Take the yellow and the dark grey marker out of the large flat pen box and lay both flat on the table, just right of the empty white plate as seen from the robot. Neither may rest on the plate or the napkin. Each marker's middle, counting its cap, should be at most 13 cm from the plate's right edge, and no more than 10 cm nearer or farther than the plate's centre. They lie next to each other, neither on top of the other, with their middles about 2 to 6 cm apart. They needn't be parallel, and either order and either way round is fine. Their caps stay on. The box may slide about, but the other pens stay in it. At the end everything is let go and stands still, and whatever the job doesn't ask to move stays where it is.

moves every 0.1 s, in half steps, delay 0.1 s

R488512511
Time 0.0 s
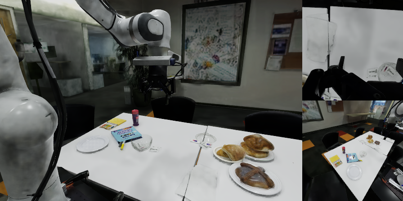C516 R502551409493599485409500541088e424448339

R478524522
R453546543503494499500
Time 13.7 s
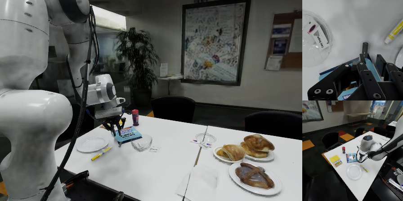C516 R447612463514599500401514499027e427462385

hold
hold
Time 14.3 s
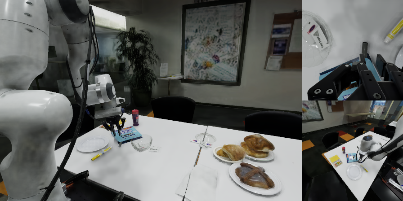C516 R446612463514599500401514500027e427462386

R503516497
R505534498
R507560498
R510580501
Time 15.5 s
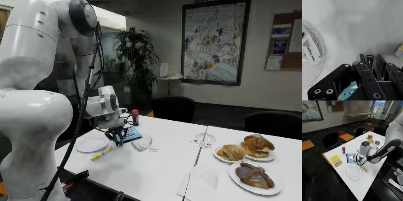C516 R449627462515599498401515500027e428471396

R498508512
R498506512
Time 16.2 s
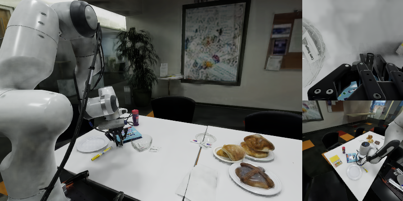C516 R449628463514599500401514500027e429472397

hold
hold
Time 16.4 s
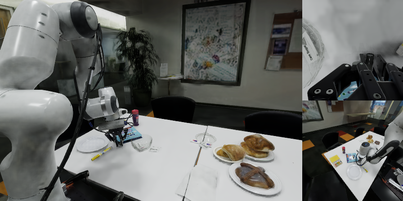C516 R449629463514599500401514500027e429472397

hold
hold
R500498500500500500474
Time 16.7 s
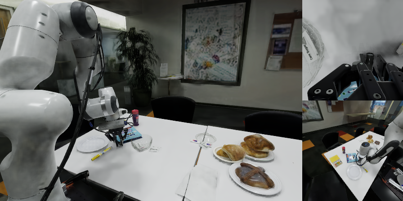C516 R449629463514599500401514500025e429472397

R501498498500500500474
R501498498500500500476
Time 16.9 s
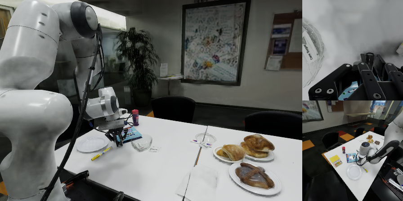C516 R449629463514599500401514500014e429472397

R501498498500500500486
R501498498500500500487
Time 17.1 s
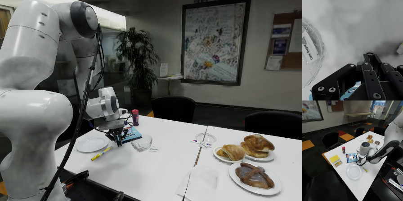C516 R449629463514599500401514500014e429472397

R500498500500500500487
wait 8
R506498500497476501490
R516498503496450501490
R516498503496430501490
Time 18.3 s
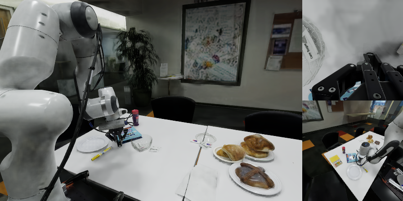C516 R449628463515599501401515492014e429472397

R514500503497418501490
R506498496499438504490
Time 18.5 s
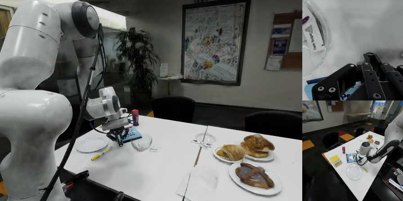C516 R451628464515599503405516473014e431472397

R501496490501462504490
R506498464501480504490
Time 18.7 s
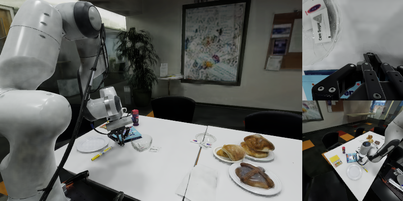C516 R452628464515599504409515462014e433472396

R515498440499488504490
R533500401499492504490
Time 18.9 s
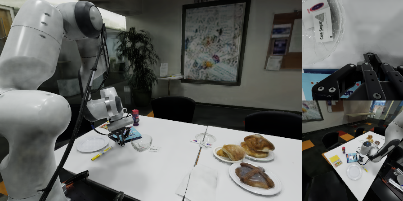C516 R453628462514599505410515460014e434471395

R550502369497494503490
R557494357497494501490
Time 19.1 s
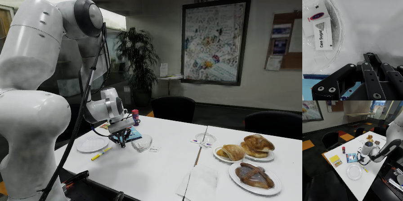C516 R456629456514599505410515460014e435470394

R553486355497496501490
R538474380
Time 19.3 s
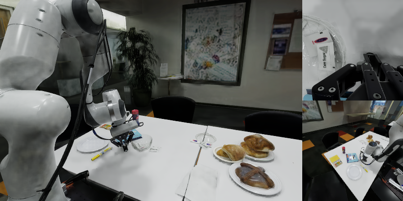C516 R461629447515599505410515459014e436469392

R523462411
R508456446499494504490
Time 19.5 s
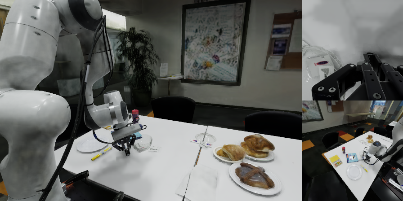C516 R464628439515599503410515460014e437467389

R502452469501494503490
R501458479
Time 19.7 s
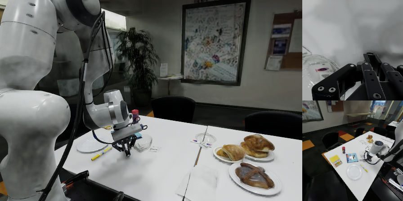C516 R465625437514599504410515459014e437464386

R498466482
R497476484
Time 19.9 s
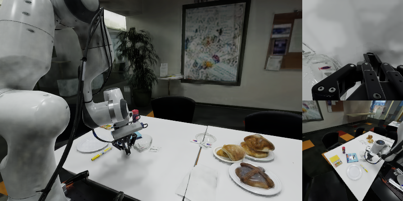C516 R465623437514599505410515459014e437463384

R497484484
R499488485
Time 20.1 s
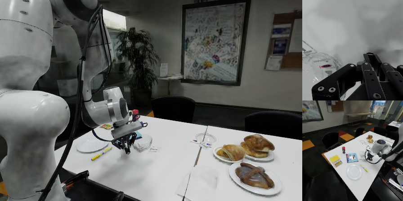C516 R464622437514599506410515459014e437462383

R501490485
R501490485
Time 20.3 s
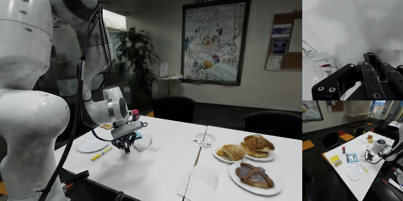C516 R464622437514599506410515459014e437462383

R501490485
R502490488
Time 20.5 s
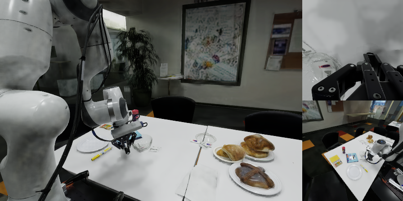C516 R464622436514599505410514458014e437462382

R501492492
R499496496
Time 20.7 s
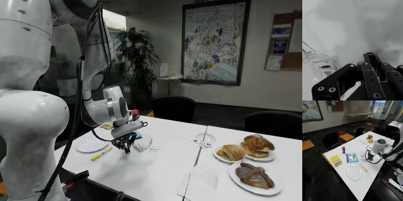C516 R465621435514599504411514457014e437461381

hold
hold
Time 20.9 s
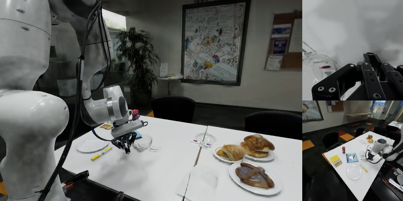C516 R465621435513599504411514457014e437461380

hold
hold
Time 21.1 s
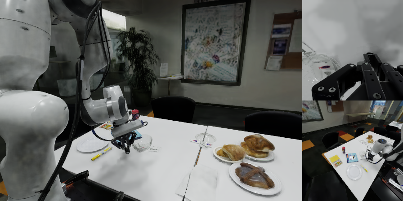C516 R464621434513599504411514457014e437461380

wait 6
R486494491500504500490
R471484479500506500490
R452482473499526504490
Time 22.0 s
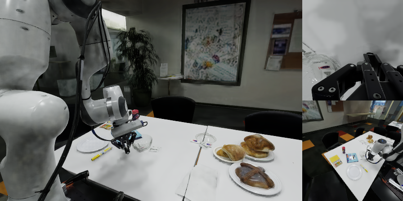C516 R464621434513599504411513457014e437460380

R438478472500546506490
R432478476502562507490
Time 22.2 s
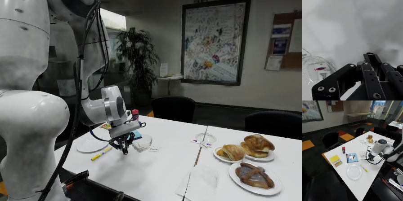C516 R460621432512599502407512465014e435460379

R428478481501568509490
R427482485501570509490
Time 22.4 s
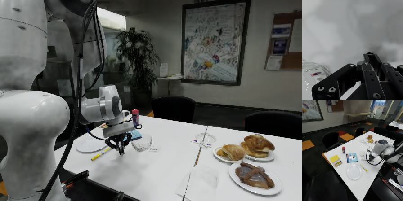C516 R455620431510600501402510480014e433458378

R429484486501572509490
R430486488501572509490
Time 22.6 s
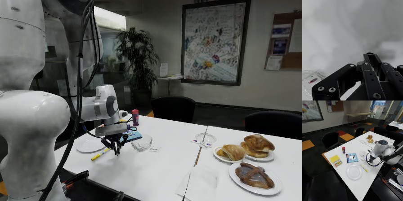C516 R450620430507600499400507497014e432458377

R430488488499572508490
R432492489499572508490
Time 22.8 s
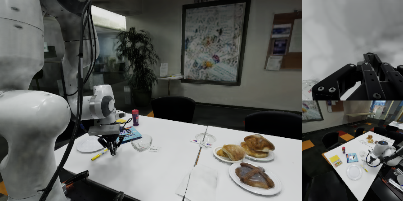C516 R445620429504600498401505515014e430457376

R432494489499572508490
R426502489500564506490
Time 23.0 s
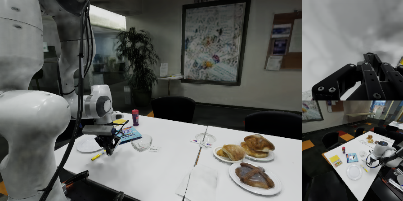C516 R440620429501600497405502532014e429457376

R421510489501556504490
R433524491501538503490
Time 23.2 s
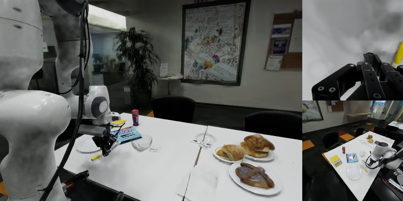C516 R435620428499600496411501545014e427457376

R447536494502524501490
R470542500504514499490
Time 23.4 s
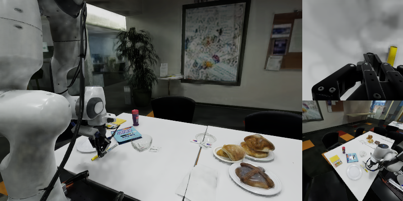C516 R430622427498600496414501550014e426457378

R486546504504508499490
R494540506504506499490
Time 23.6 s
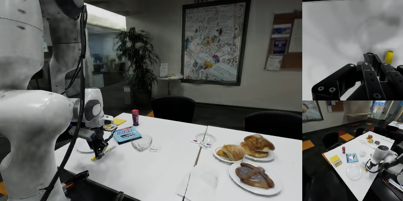C516 R429624426498600496414501551014e426459380

R497532509504506499490
R498522512504506499490
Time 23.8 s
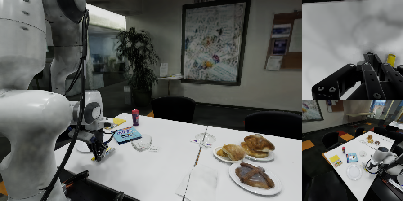C516 R429627425498600496414501551014e426460382

R498514516504506499490
R500508517504506499490
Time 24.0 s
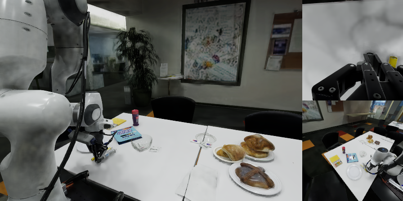C516 R429627425498600496414501552014e426461383

R500506517504506499490
R498506516504506499490
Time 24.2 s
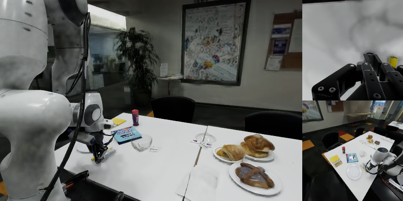C516 R429627425498600496414500552014e426461384

R499506515504506499490
R498506512
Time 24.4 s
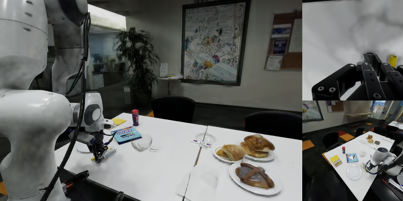C516 R429628426498600497415500553014e426461384

R499506508
R499504504
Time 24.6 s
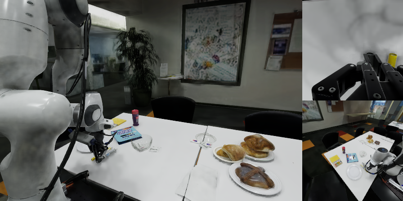C516 R429628427498600498416500554014e426462385

hold
hold
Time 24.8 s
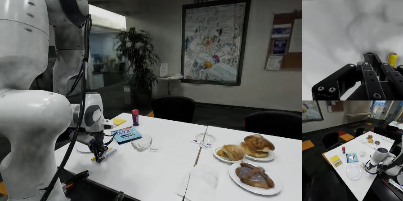C516 R429628427498600498416500554014e426462385

hold
hold
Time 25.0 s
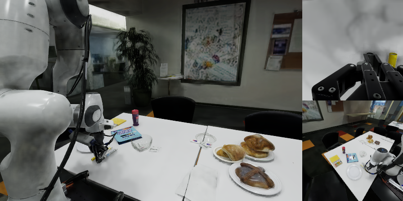C516 R429629427498600498416500554014e426462385

R498498499500498500514
R498498499500498500509
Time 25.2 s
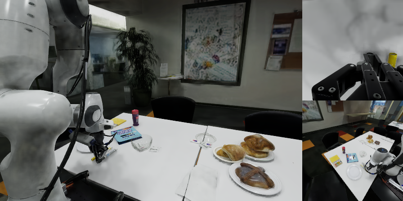C516 R429629427498600498416500554014e426462385

R500498500500498500509
hold
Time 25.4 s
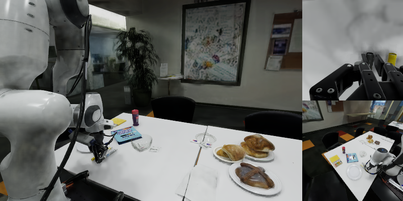C516 R428629427498600498416500554023e426462385

hold
hold
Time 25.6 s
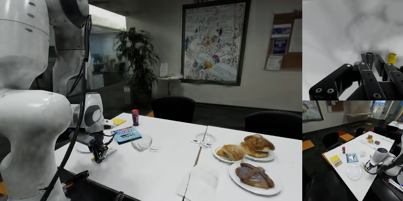C516 R428629427498600498416500554023e426462385

hold
hold
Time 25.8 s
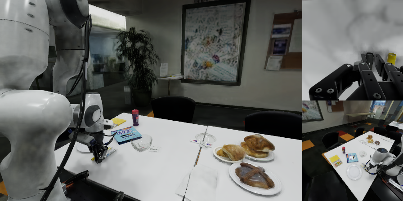C516 R428629427498600498416500554023e426462385

hold
hold
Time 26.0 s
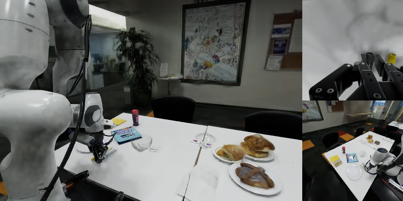C516 R428629427498600498416500553023e426462385

hold
hold
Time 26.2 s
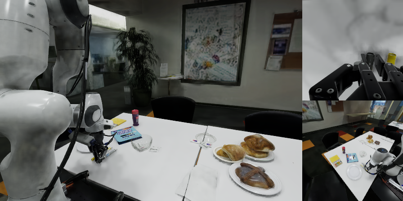C516 R428629427498600498415500553023e426462385

hold
R503486499
R503474499
R503452499
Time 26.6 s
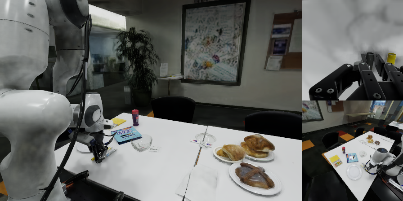C516 R428628428498600499415499553023e426462385

R502436494
R506406496
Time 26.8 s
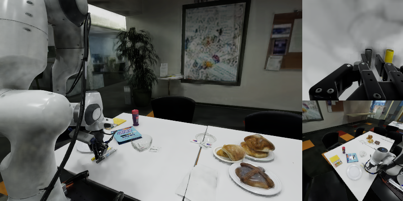C516 R429625429499600499416499553023e426460382

R507382498
R510374501
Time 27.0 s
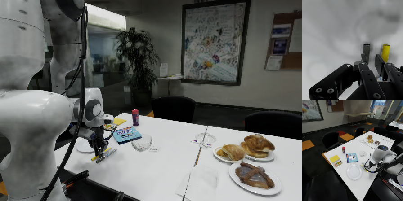C516 R429619431499600499416500554023e425456375

R512376502
R508402496
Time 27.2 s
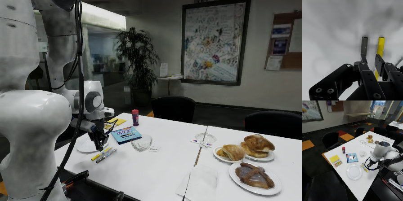C516 R431610432499600499416500554023e424453367

R505428493
R498458487
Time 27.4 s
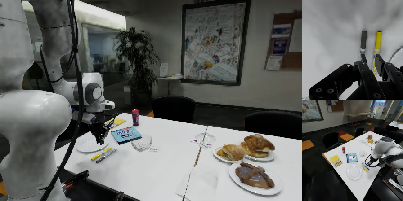C516 R432603433500600499416500554023e423450360

R495480483
R493494483
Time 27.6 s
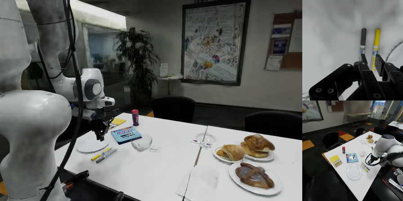C516 R432601433500600500416500554023e423450357

R493500483
R493500485
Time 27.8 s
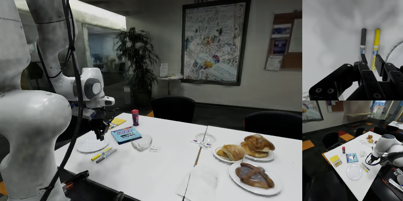C516 R432601433500600499416500554023e423450357

R496498488
R496496492
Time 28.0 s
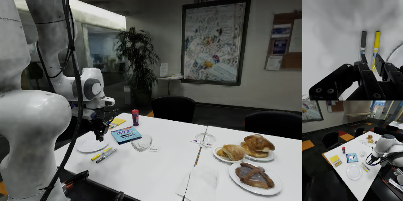C516 R431601432499600498416500554023e422450356

R499496497
hold
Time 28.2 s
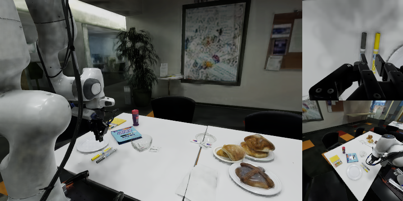C516 R431601431498600498415500553023e422449356

hold
hold
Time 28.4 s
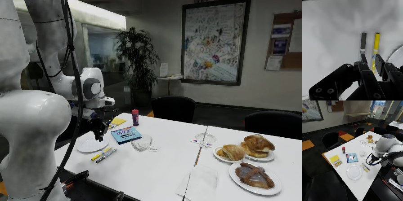C516 R431601431498600498415500553023e422449356

hold
hold
